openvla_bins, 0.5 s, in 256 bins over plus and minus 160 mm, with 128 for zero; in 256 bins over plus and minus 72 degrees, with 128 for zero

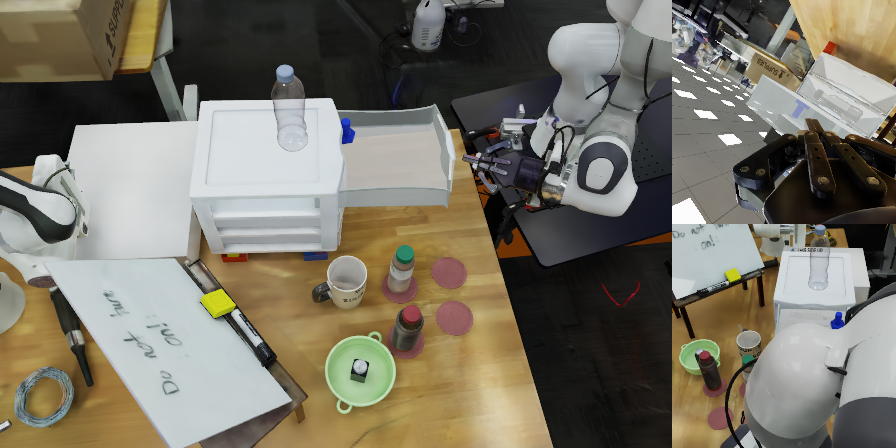R 306 -150 1265, -88 -30 36, -30 95 6, 1. Camera 1255, 0 -52 -86

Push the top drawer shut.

58 130 126 128 128 129 1
